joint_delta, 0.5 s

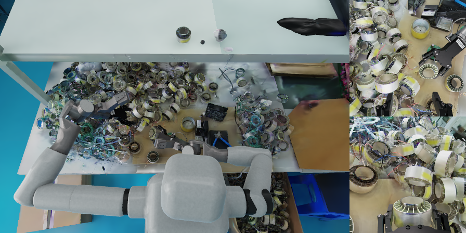R joints 46 30 -92 -107 22 24 -14, 366 147 82, 49 77 -41, 83 -28 48, 66. L joints -72 85 66 -109 -46 35 -63, 397 252 243, 23 -61 -76, -94 -35 -1, 70. Camera -26 52 1165, 42 -2 -91, 0 -100 2

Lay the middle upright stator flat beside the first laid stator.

R441522509498491414442490 L500500500500500500500501
